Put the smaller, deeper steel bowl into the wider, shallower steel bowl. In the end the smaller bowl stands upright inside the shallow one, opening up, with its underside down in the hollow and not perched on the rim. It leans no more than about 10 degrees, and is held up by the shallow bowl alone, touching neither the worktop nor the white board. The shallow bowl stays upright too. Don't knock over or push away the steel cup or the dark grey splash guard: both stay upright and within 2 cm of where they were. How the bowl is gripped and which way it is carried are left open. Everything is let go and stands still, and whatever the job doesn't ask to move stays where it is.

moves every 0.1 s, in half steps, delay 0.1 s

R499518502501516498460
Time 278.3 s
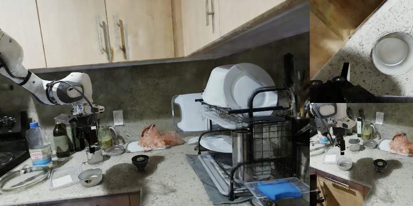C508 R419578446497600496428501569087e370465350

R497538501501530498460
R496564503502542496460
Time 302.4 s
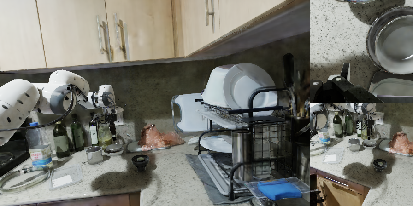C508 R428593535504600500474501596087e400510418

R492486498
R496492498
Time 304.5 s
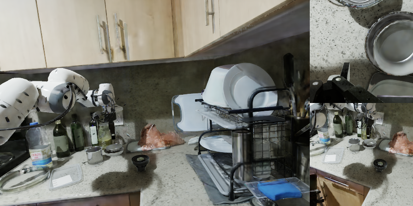C508 R427591534501600501473499596087e400509417

done
